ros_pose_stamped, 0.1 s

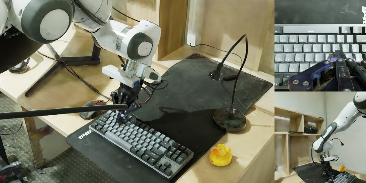R 548 22 54, -47 -4 -88, -9 100 0, 0. Camera -32 -697 814, 56 60 -57, 73 -68 0
pose: {position: {x: 0.5477, y: 0.0218, z: 0.0537}, orientation: {x: 0.044, y: -0.969, z: 0.012, w: 0.242}}
gripper: {position: 0.0001}

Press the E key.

pose: {position: {x: 0.5462, y: 0.0210, z: 0.0525}, orientation: {x: 0.045, y: -0.969, z: 0.014, w: 0.243}}
gripper: {position: 0.0000}
